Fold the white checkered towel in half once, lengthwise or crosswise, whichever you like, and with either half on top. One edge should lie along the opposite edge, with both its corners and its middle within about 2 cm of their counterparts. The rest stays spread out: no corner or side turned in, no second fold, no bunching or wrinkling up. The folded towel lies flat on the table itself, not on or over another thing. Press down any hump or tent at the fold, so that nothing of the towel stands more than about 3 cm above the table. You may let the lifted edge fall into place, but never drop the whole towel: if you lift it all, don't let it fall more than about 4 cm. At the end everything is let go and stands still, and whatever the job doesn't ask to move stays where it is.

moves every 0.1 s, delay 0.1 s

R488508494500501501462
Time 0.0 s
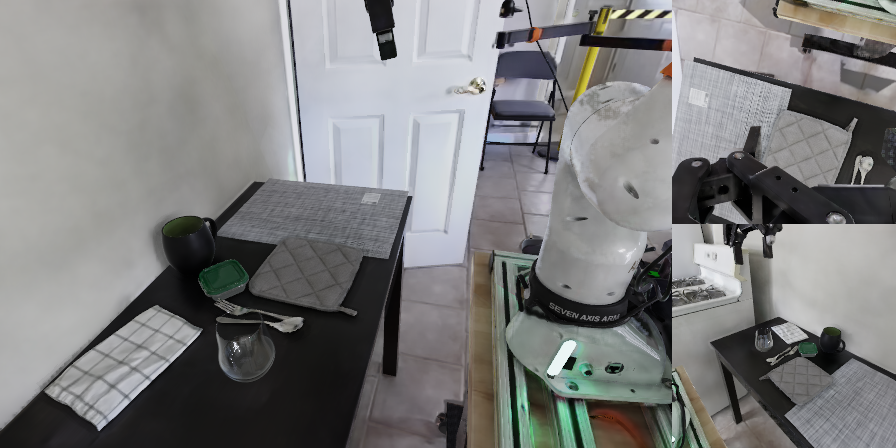C533 R517525398522595521495523403084e612472343

R477516489499503502462
R466523484499504503464
R469522486499504502473
R467523485499505502482
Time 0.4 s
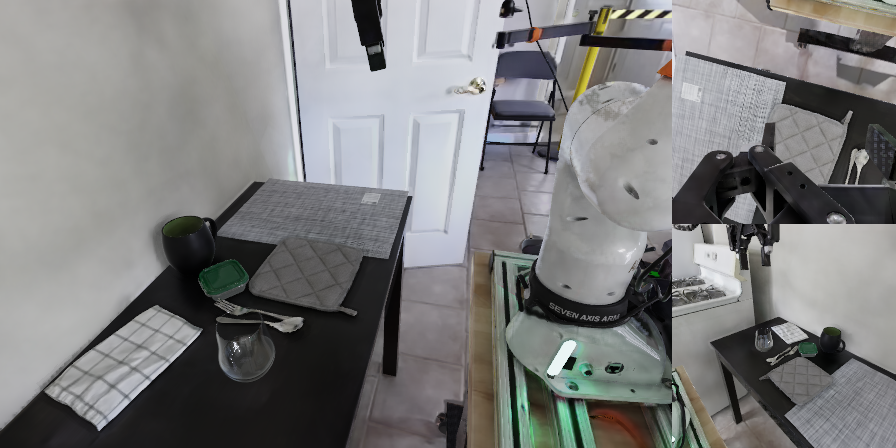C533 R512529395521596520494521403061e610471344

R464524484499505503490
R460525482499506504500
R467520485499505503500
R467521484499505503500
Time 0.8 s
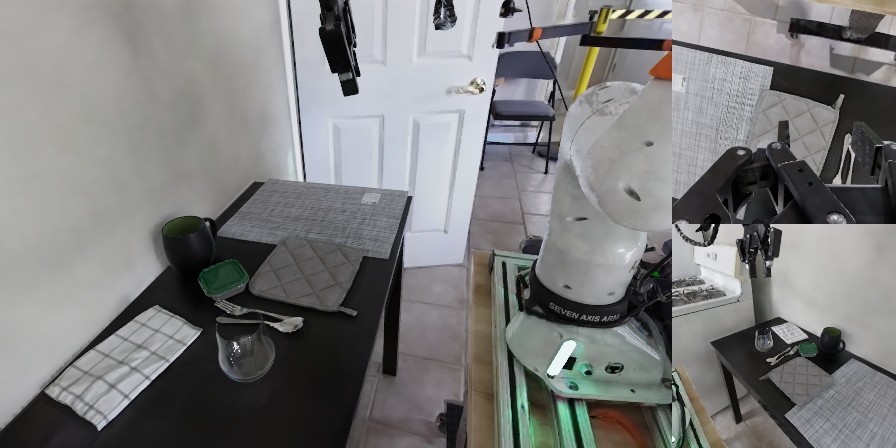C533 R503536391520596518490520403046e603468345

R465522484499505503500
R460523482499506504500
R467519485499505503500
R465519484499505503500
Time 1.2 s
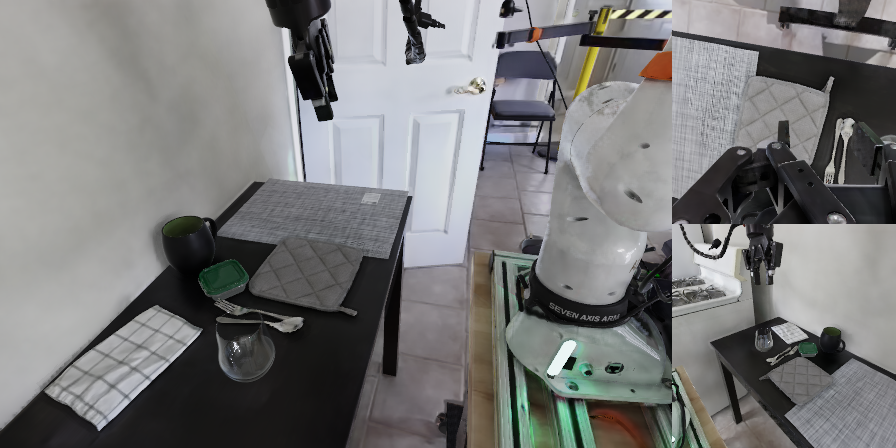C533 R494543387519597516486519403046e597466347

R463519484499506504500
R458521482499506504500
R465517485499505503500
R464518484498505503500
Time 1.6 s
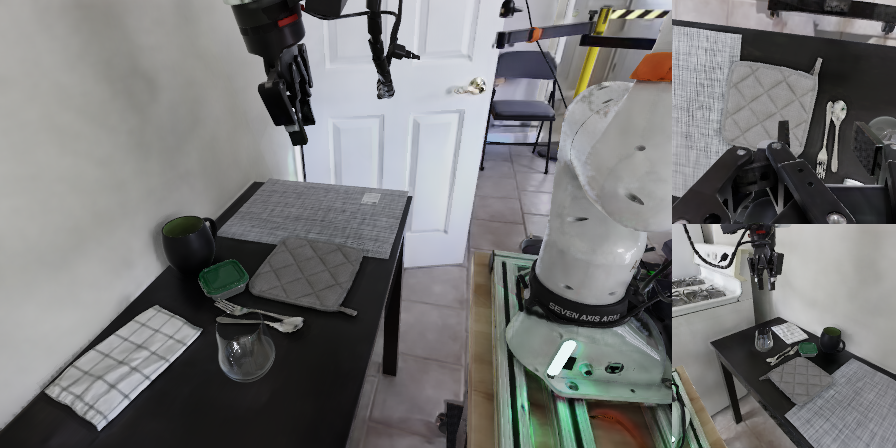C533 R485549382517598515482517403046e590465349

R461519484498506503500
R457522482498506504500
R464518485499505503500
R463519484499505503500
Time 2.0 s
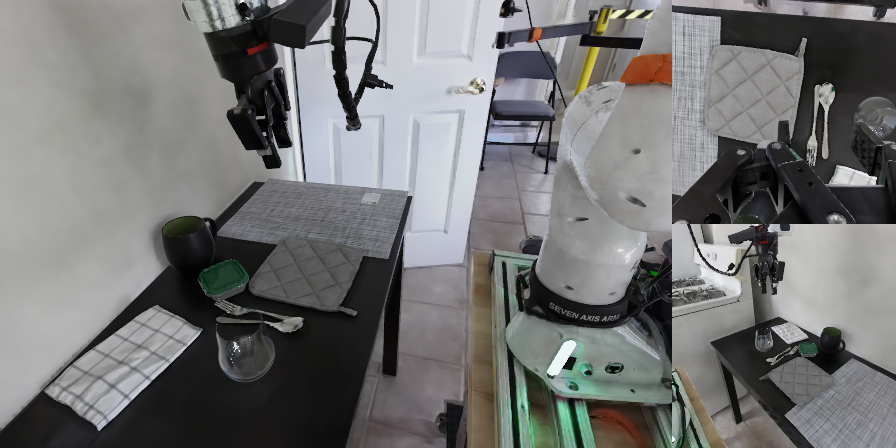C533 R476556378515598513479516404046e582464351

R462520483498506503500
R458522481498506504500
R464518484498506503500
R463519484498506503500
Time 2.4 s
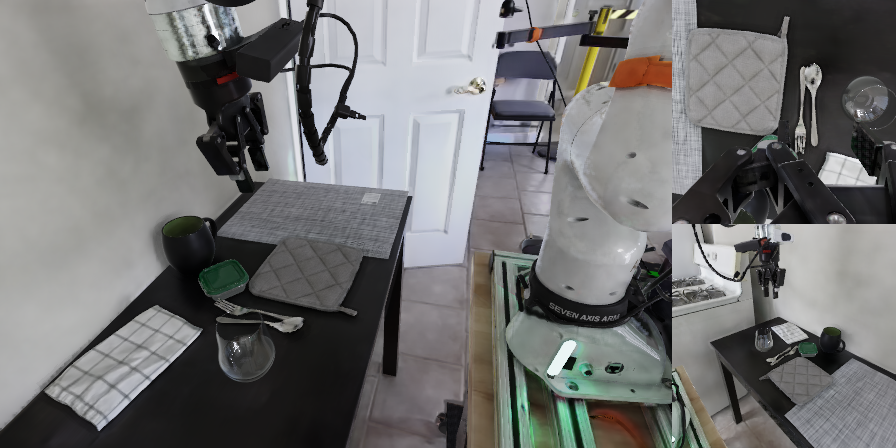C533 R467562374513599511475514404046e573464353

R461520483498506503500
R457523481498506503500
R464519484499505503500
R463520484498505503500
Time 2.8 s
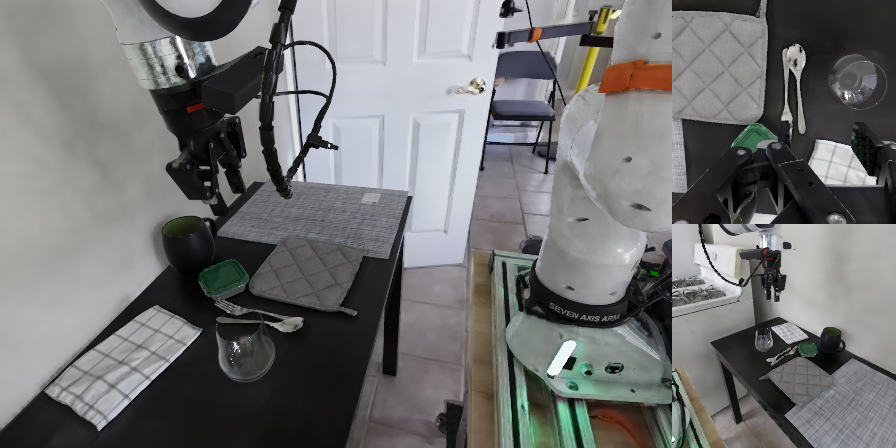C533 R458569369511599509471512405046e564466355

R461521484498506503500
R458523482498506503500
R464519484499505503500
R463521484499505503500
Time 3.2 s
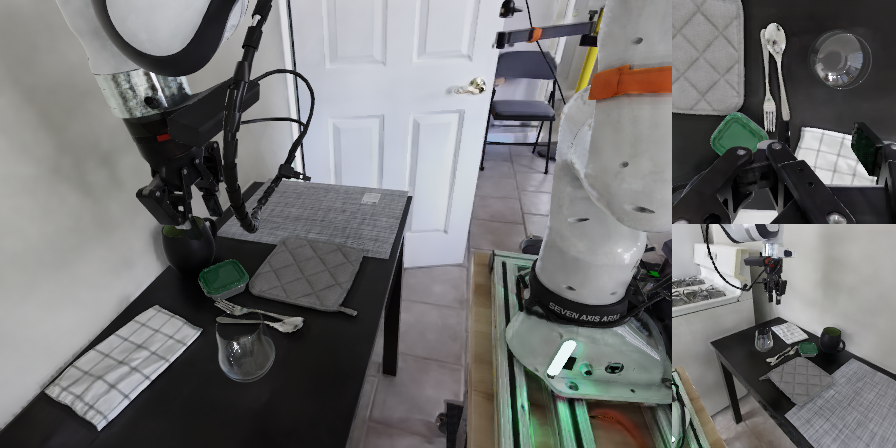C533 R449575365510599507467510406046e555468356

R461522484499506503500
R458524483499506504500
R464520487499505503500
R463522487500505503500
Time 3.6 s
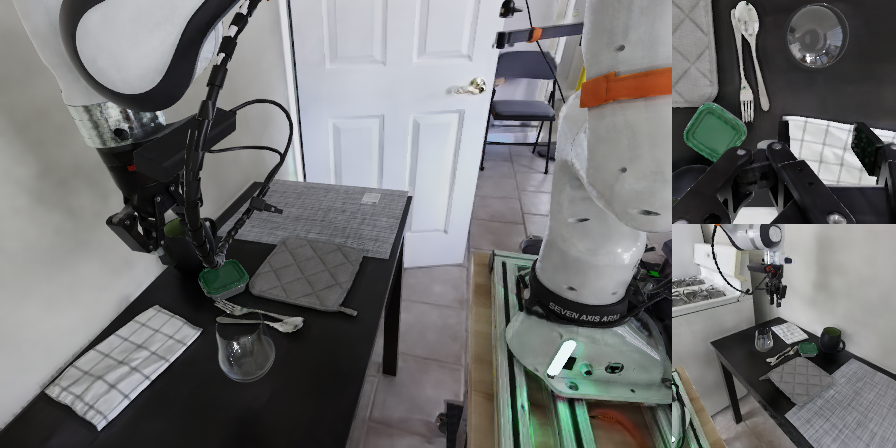C533 R440582360507600505463507407046e546471358

R461523486500505503500
R457525485500506504500
R464520487500505503500
R463522488500505503500
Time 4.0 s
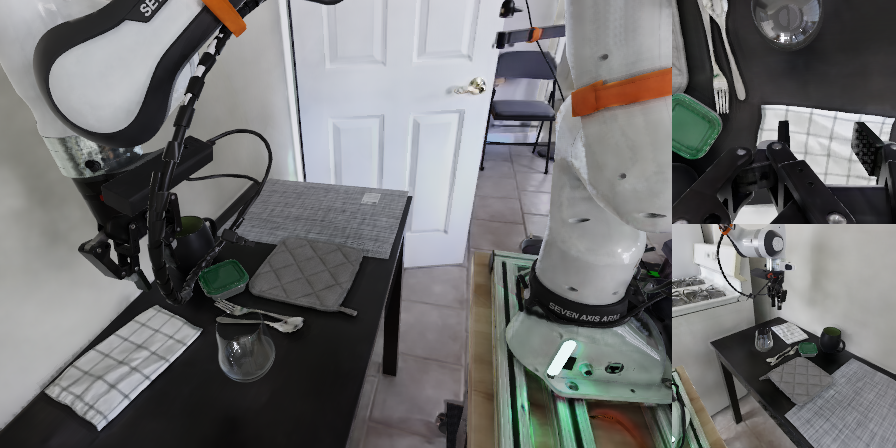C533 R431589356506600503460505409046e538476358

R461523487500505503500
R458526486500505504500
R464521488501504503500
R463524488501505503500
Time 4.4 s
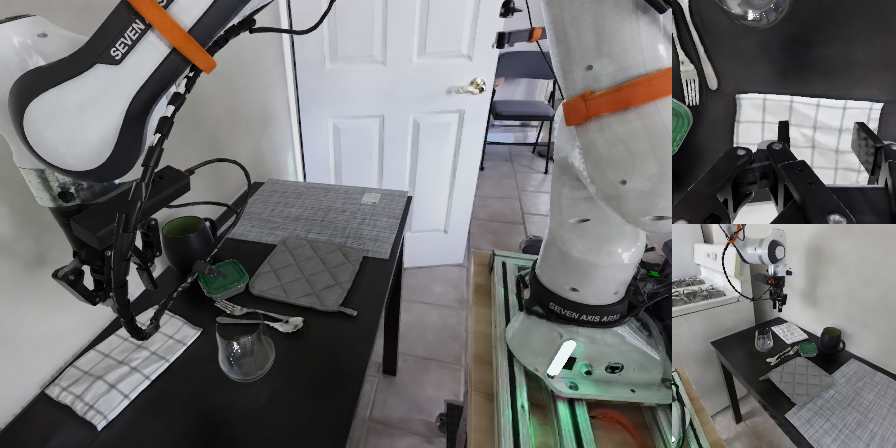C533 R423597351504600501456503410046e529481359

R461525488500505503500
R458527487500506504500
R464523490501505504500
R463525491501504503500
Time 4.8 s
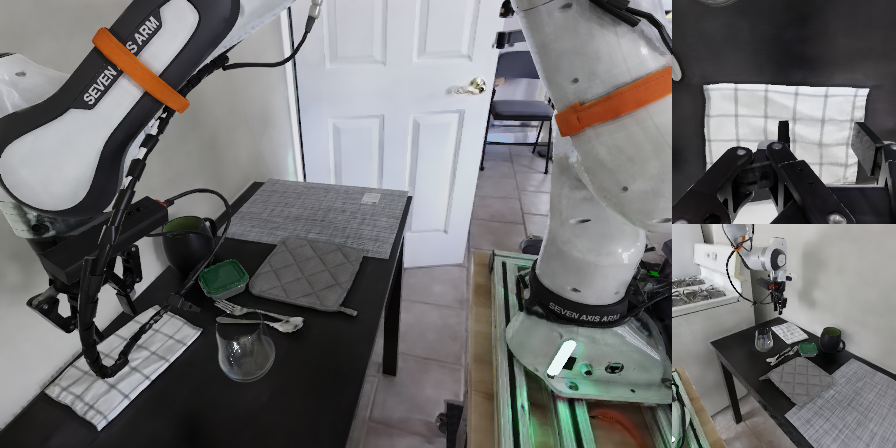C533 R414604347502600499453500412046e521488358

R462527490502502502500
R460528489502502502500
R465524491
R469524492
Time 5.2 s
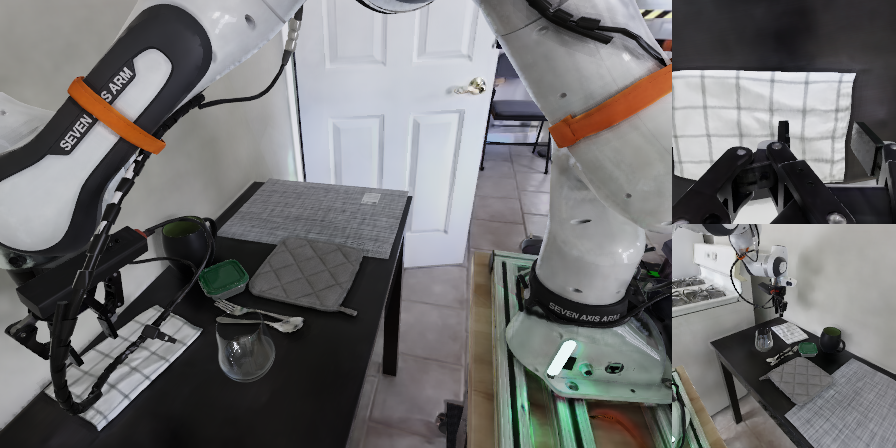C533 R406612343501600499452499412046e514497357

R472521495
R475517497
R479514498
R482511499
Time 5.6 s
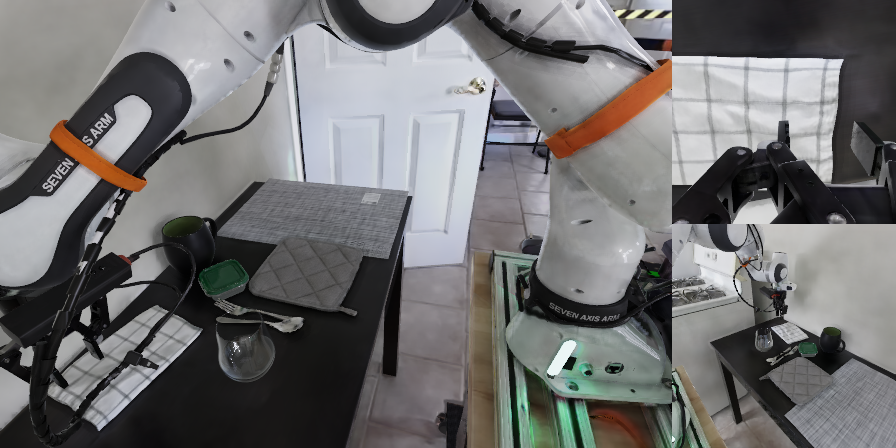C533 R400619340500600499452499412046e509505356

R485509499
R488507500
R489506500503501499500
R490505501503501499500
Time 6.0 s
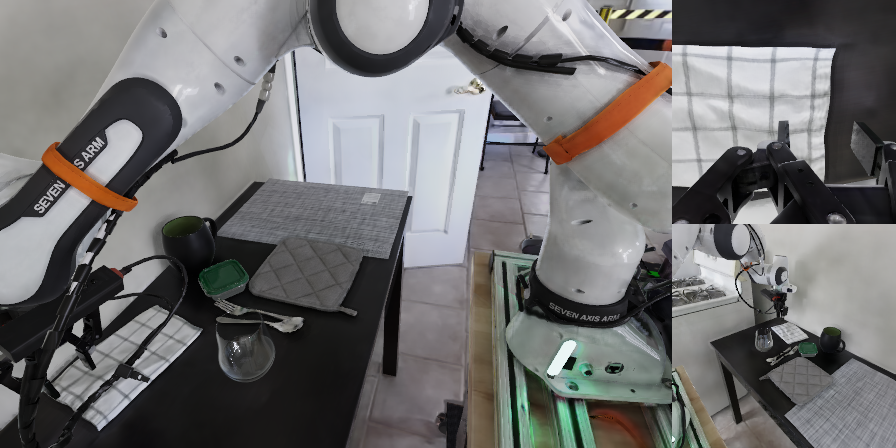C533 R397622339499600498452498412046e506510355

R490505501503501499500
R492503502503502499500
R494501503503502500500
R496499503
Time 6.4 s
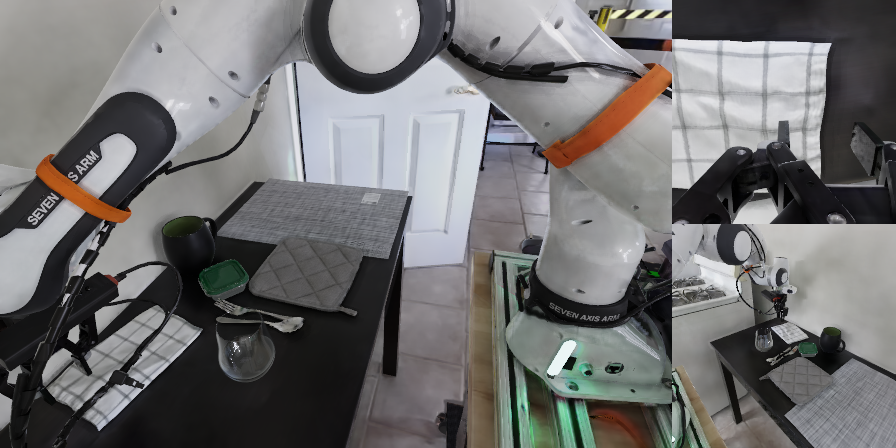C533 R395625338499600499452498412046e505513354

R497498503
R497497503
R497497504
R498498503
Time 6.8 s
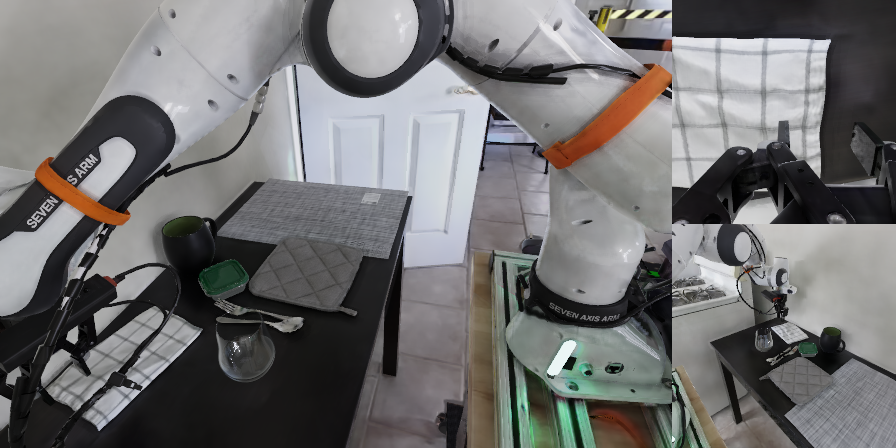C533 R394624338499600499451499413046e504513354

R499499502
hold
hold
hold
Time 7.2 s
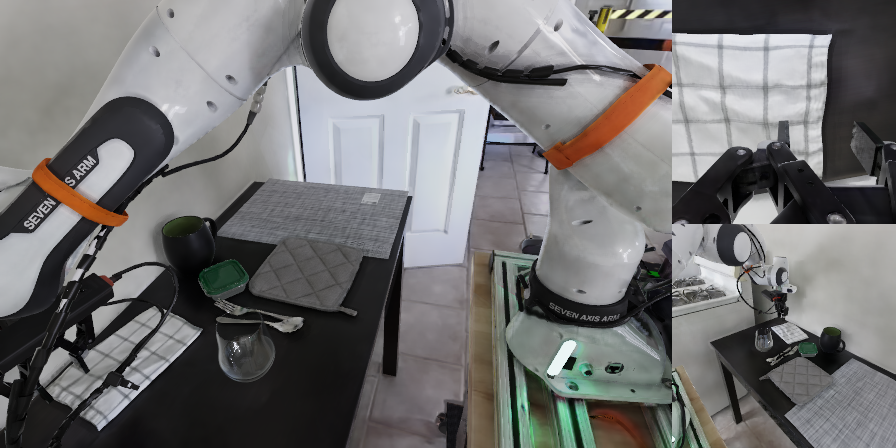C533 R394624339499600501450501413046e504514354

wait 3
R500502500
R499505500
R499506499
R498508499
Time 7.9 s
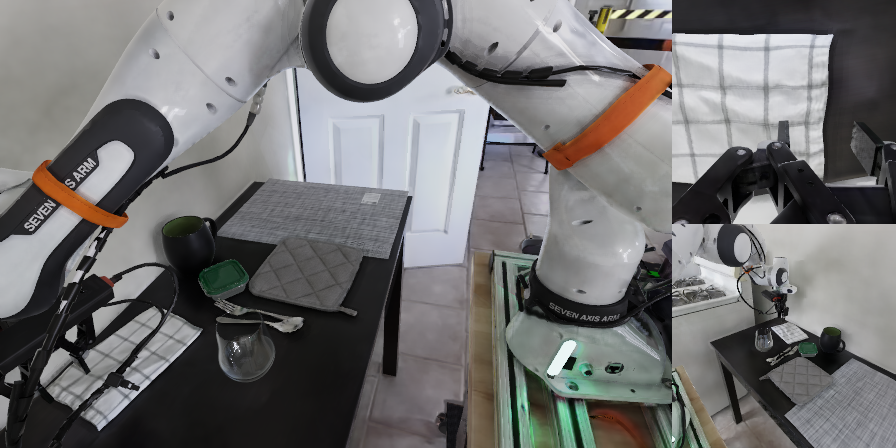C533 R394625339500600501450501413046e504514354

R496509499
R496508499
R495508500
R495509500
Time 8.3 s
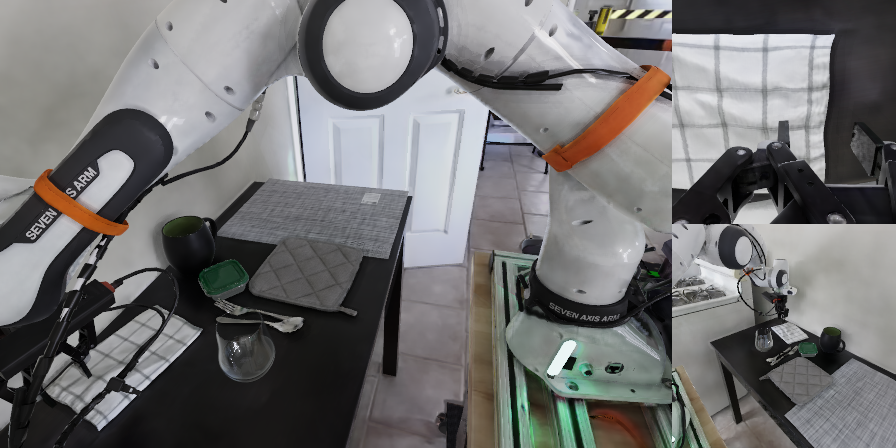C533 R393627339500600501450501413046e503516354

R495507500
R495508499
R495508499
R495507499
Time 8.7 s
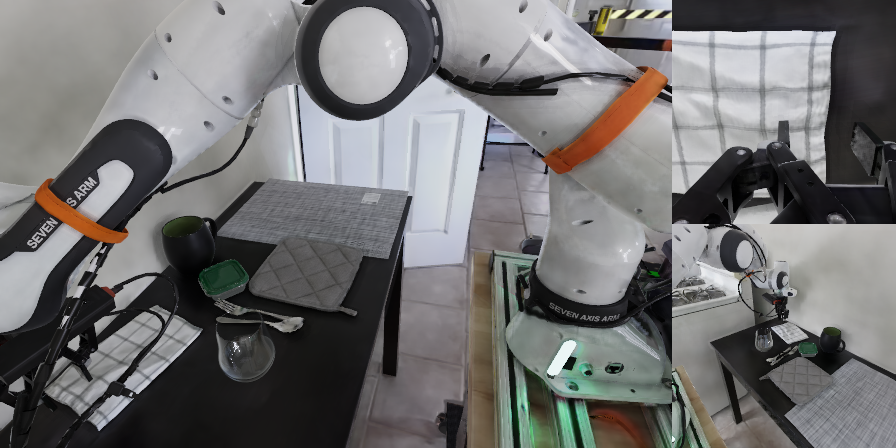C533 R393629339500600501450501413046e503518353

R496508500
R497509500
R497508500
R497509500
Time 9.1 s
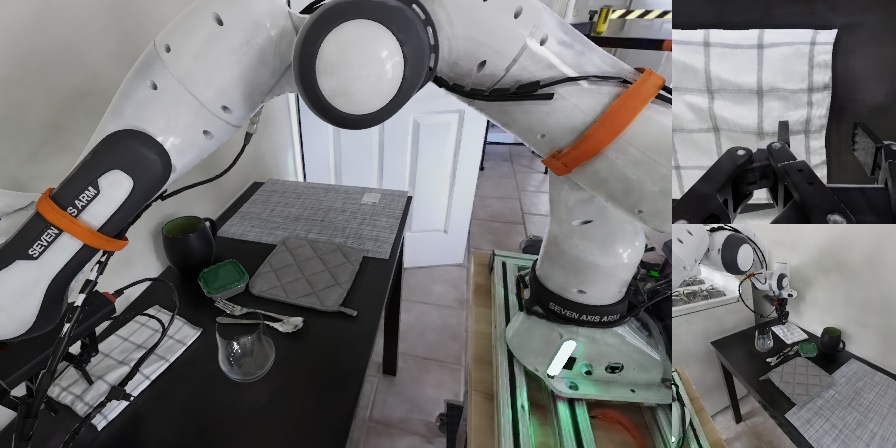C533 R392632339500600501450501413046e502520353

R497509500
R496509499
R496509499
R495510499
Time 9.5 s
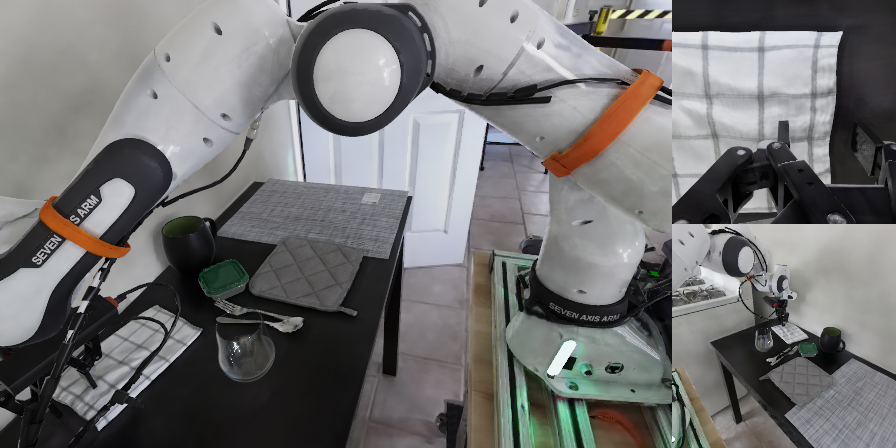C533 R393634339501600501450502413046e501521353

R495509499
R495510500
R495510499
R495512499
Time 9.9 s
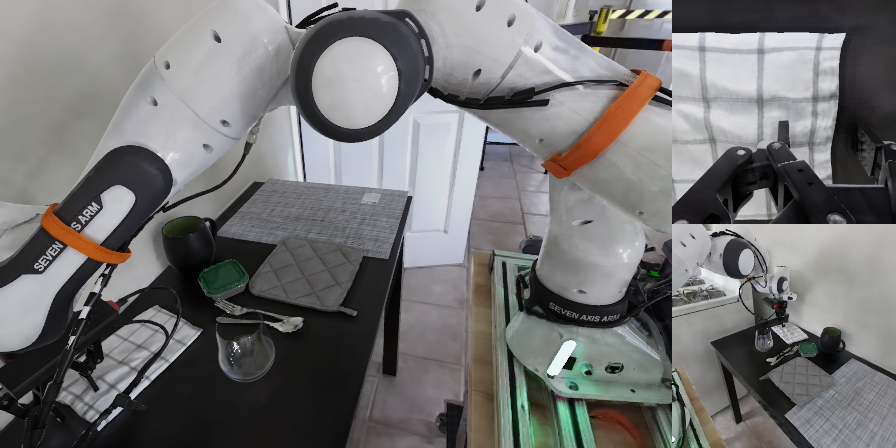C533 R393635339502600502450502413047e501523353

R495514499
R495517499
R495519499
R500500500500500500500
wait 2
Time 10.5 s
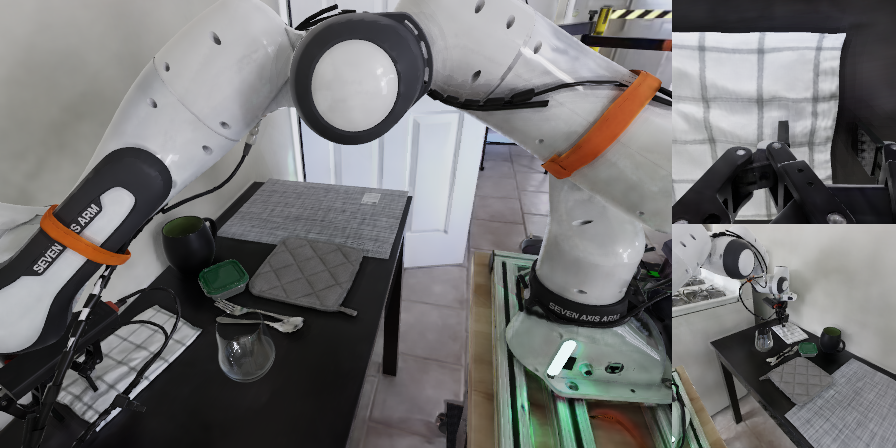C533 R393636339501600502450502413047e501523353

hold
R501501500500500500460
R501501500500500500460
R501501500500500500460
R502502498500500500465
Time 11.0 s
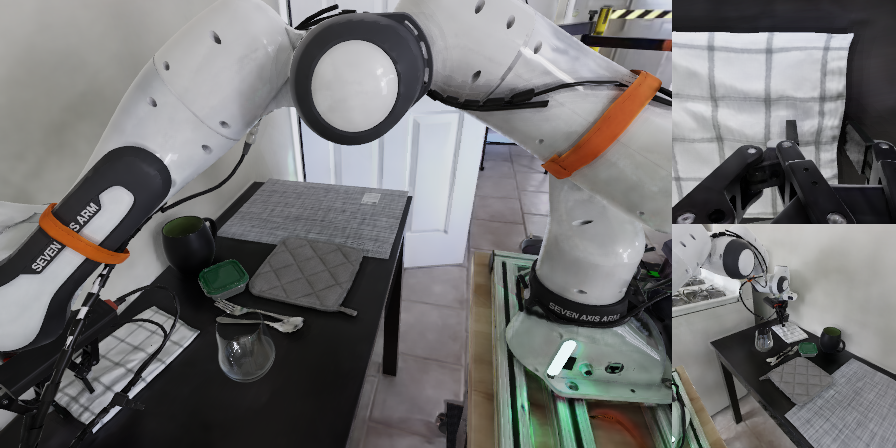C533 R392635339501600502450502413032e501523353

R503504499500500499473
R504504501500500499482
R504504503500500499490
R503504502500500499492
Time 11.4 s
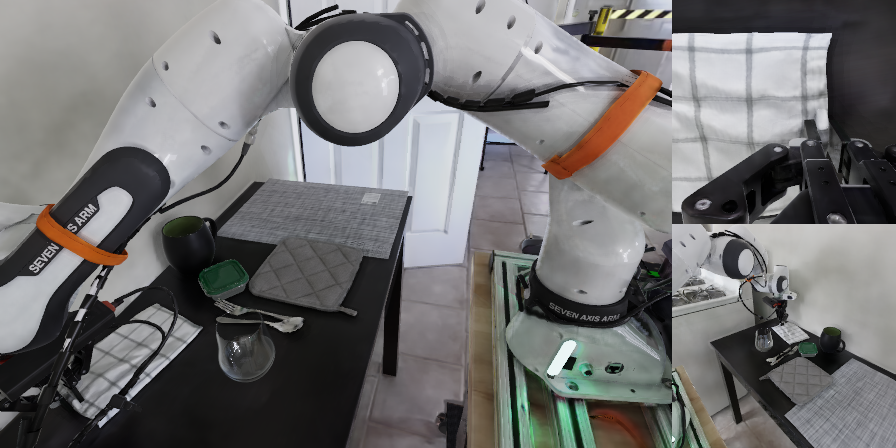C533 R392635338501600502451502413009e501523352

R503503502499500499492
R503503502499500499492
R503503501
R503503501
R503503501
R503503501
R504485503494500503492
R505467505488500506492
R507449509482500509492
R511432512479499512492
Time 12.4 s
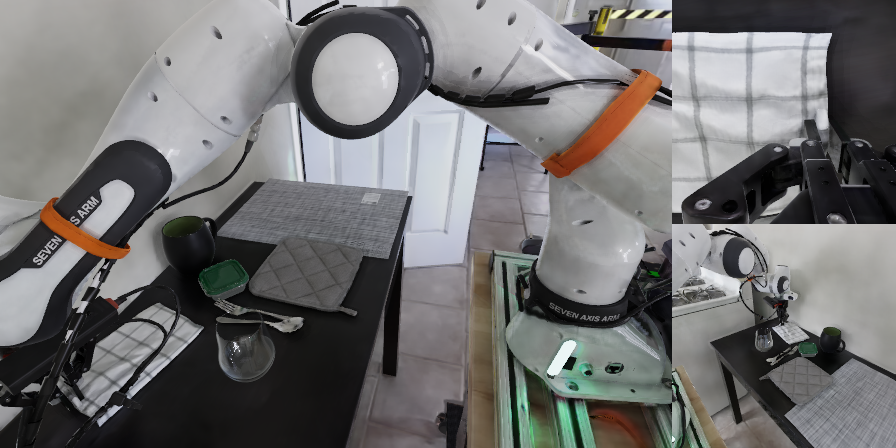C533 R391633340499600498449497414009e502520355

R518425519478498513492
R525425523478497514492
R532438527480496514492
R534451530481497514492
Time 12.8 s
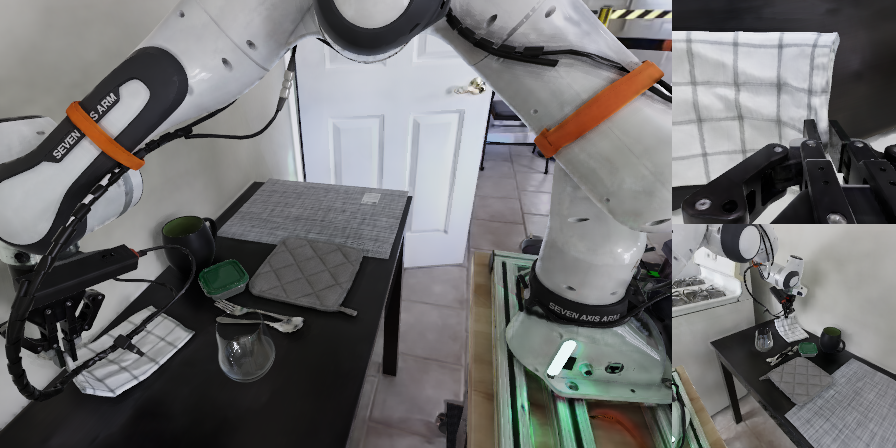C533 R392617347488596476449473418009e509507368

R530466523487497511492
R529479525487497511492
R527485526487498512492
R522488521489498512492
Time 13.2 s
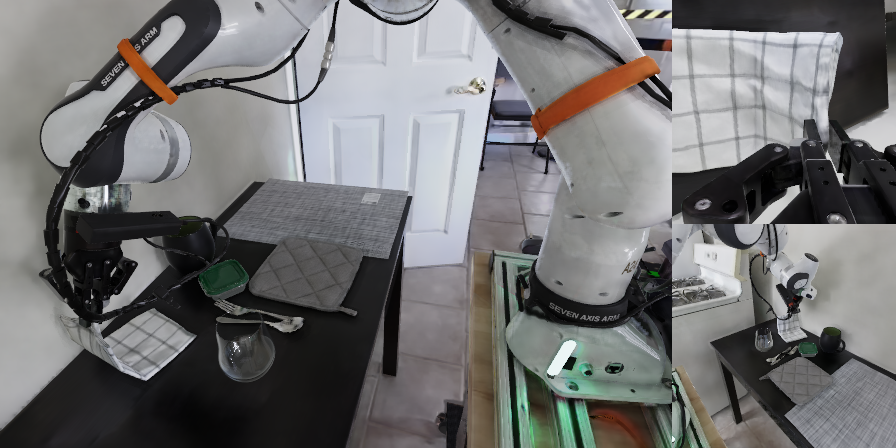C533 R400609356480589459452455424009e519498380

R522493527492499510492
R522497530495499509492
R517496524497499507492
R517501525499498506492
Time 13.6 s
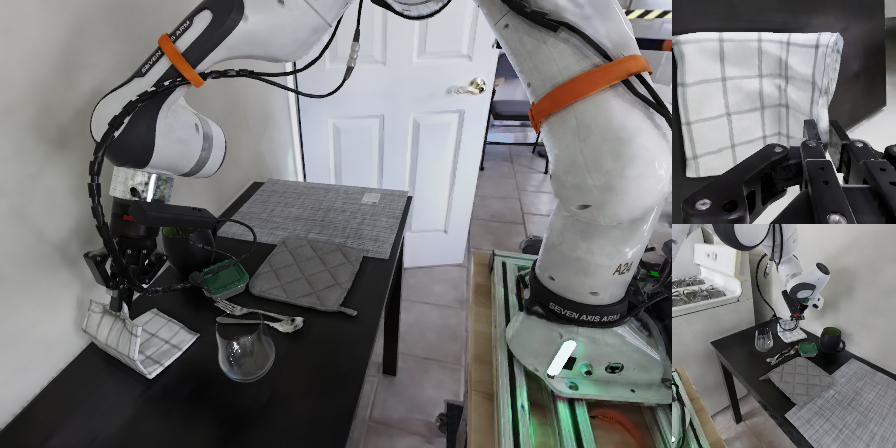C533 R408612367475583450455444430009e524497389

R516506527501498506492
R512504521501499506492
R511510522501499505492
R510515523501499505492
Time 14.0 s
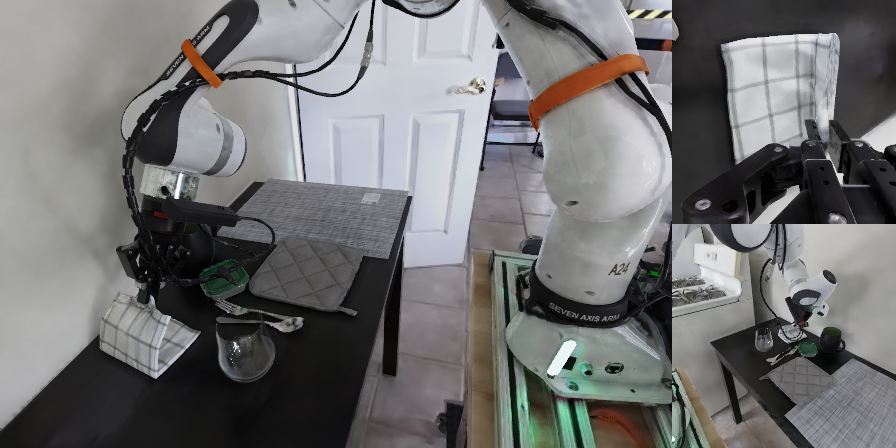C533 R413616373475583450456444430009e527497393

R508518523501499505492
R506520524501499505492
R503517520501500505492
R501513517501500505492
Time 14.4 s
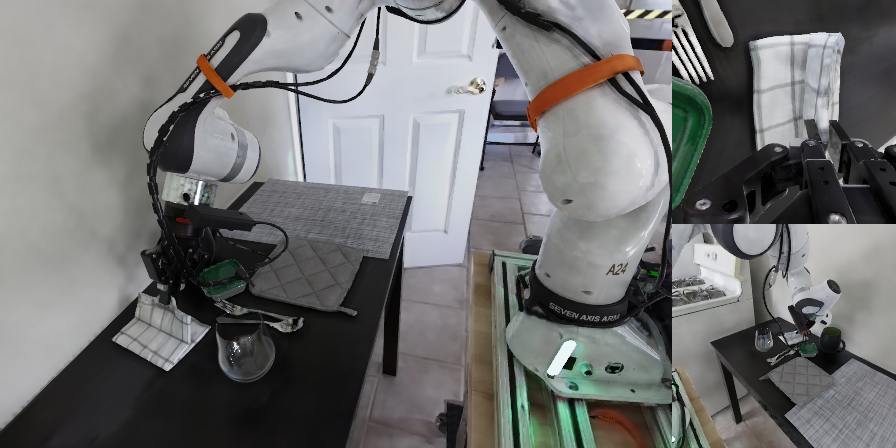C533 R418623380475582449456444430009e528499397

R497506511502499505521
R494499506502499506521
R492494504502499506521
R492492503502499505513
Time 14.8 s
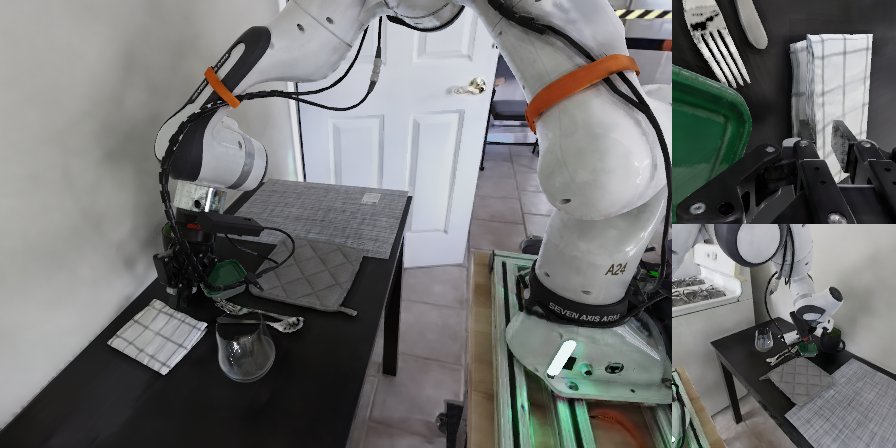C533 R420628382475582449456443430021e527502399

R492491503502499505505
R492491503502499505500
R493491502501500504500
R495492501
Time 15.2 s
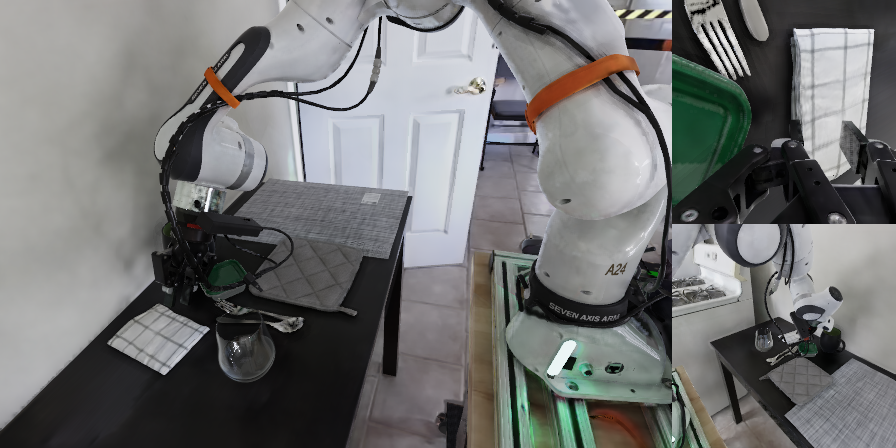C533 R419627383473582450458443429030e527502399

R498494501
R500496502
R501497502
R502498501
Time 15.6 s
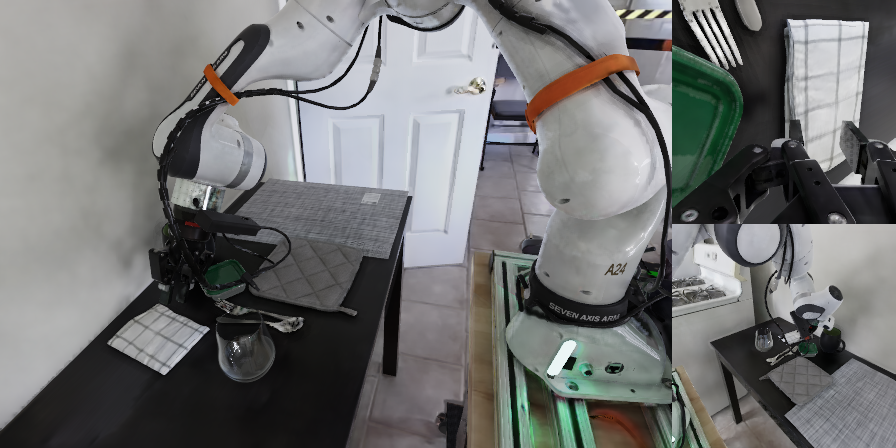C533 R417626383471582450459442429030e528501399

R504488503
R506478506
R507461506507499495512
R510448505514499491512
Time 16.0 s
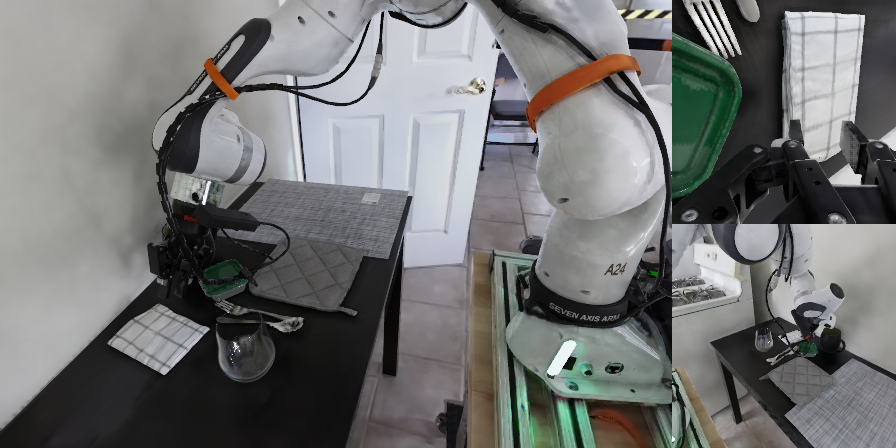C533 R416623385470582451459442429031e529499397

R510440500520499486515
R510437496524500483506
R510455496518501486500
R509475499512502491500
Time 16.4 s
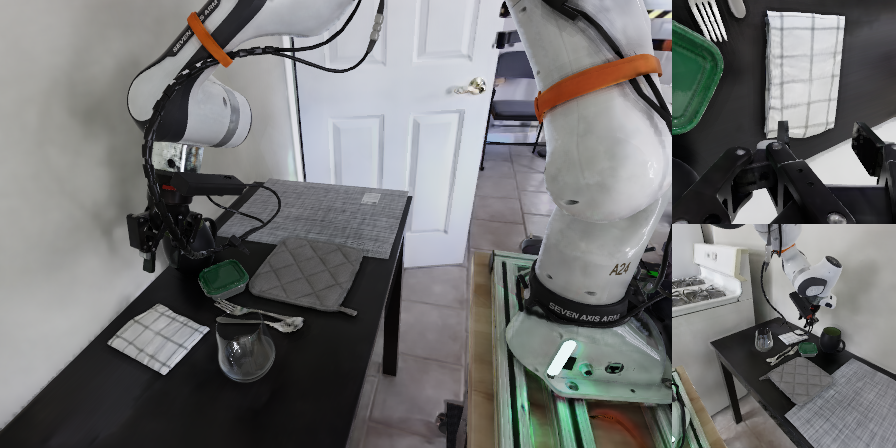C533 R416606384478591464457458420047e531489388

R510494505506503494500
R511508509503503494500
R510512508502502495500
R508509505502502495500
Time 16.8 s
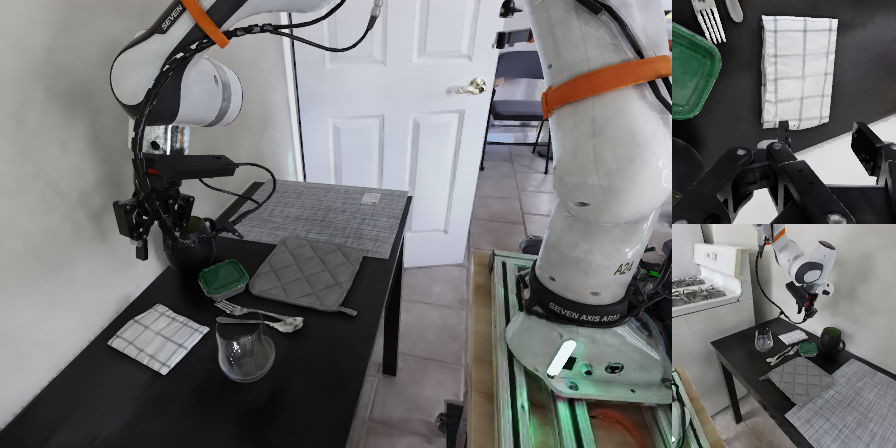C533 R417600384481594470455465418046e533485381

R504506501501501497500
R500503498
R498502498
R498501499
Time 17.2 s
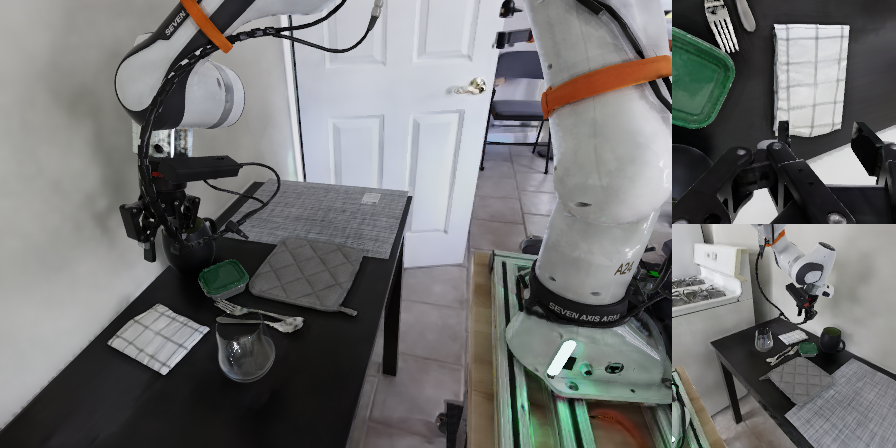C533 R419602385484594472453467418046e533485381

R498501500
R498500501
R498500501
R497500501
R497499501
R497499501
R498499500
hold
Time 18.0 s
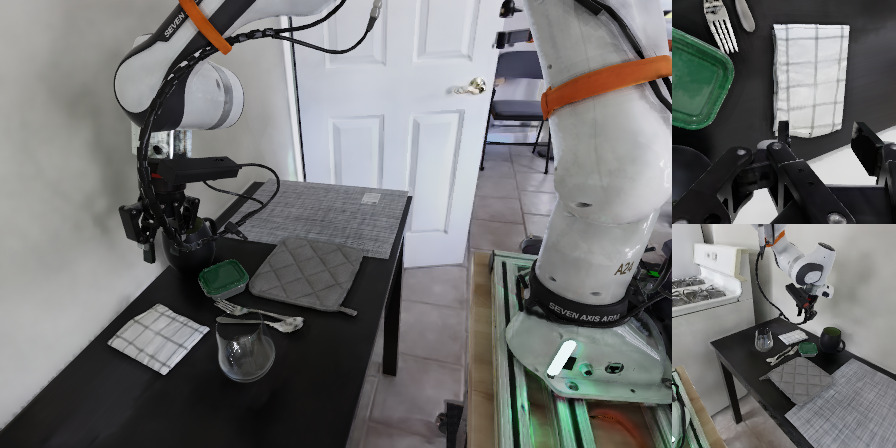C533 R419602385484595472453467418046e532485381

hold
hold
hold
hold
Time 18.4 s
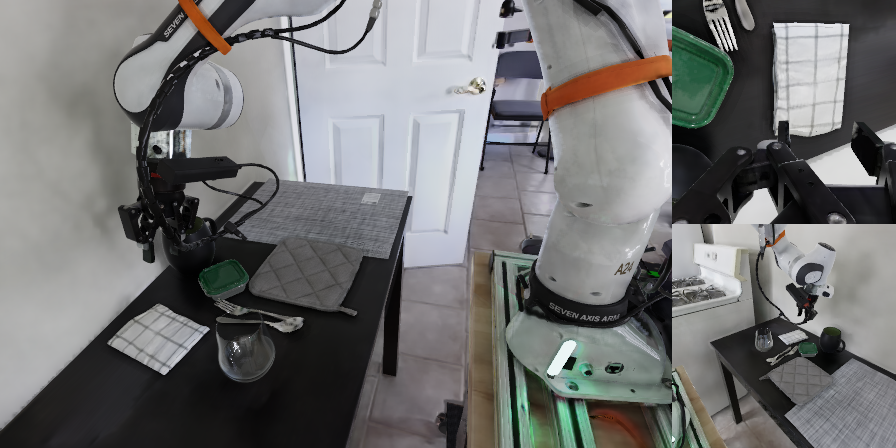C533 R419602385484594472453467418046e532485382

hold
hold
hold
hold
